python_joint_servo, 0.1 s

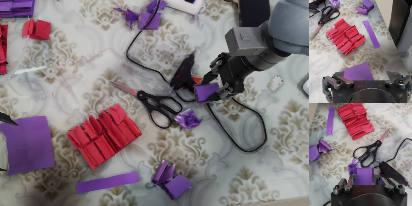R joints 48 34 -95 107 46 -23 -47, 400 -132 121, -3 42 -91, 100 9 1, 38. L joints -71 -4 115 -104 -28 -3 75, 315 309 126, -11 -49 -86, -98 22 0, 99. Camera 107 19 925, 33 -4 -94, -11 -99 0
right.servo_j([0.831, 0.592, -1.651, 1.874, 0.802, -0.393, -0.823])
right.gripper.move(0.038)
left.servo_j([-1.242, -0.063, 2.007, -1.823, -0.497, -0.054, 1.304])
left.gripper.move(0.099)

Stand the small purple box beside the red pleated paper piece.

right.servo_j([0.813, 0.608, -1.636, 1.933, 0.844, -0.460, -0.752])
right.gripper.move(0.036)
left.gripper.move(0.100)
